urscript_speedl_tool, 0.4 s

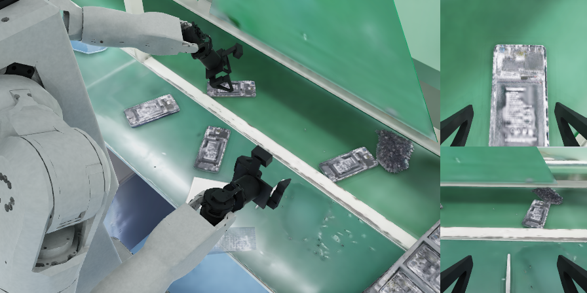R 129 848 589, 65 34 68, 73 -1 -69, 89. L 31 969 1050, 56 83 2, 3 0 -100, 89. Camera 997, 0 78 62, 100 0 0

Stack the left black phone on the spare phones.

speedl(in_tool([0.000, 0.000, 0.000, 0.00, 0.00, 0.00]), a=5) # right
rq_move(2) # right
speedl(in_tool([-0.010, 0.003, 0.015, 0.00, 0.00, 0.00]), a=5) # left
rq_move(0) # left
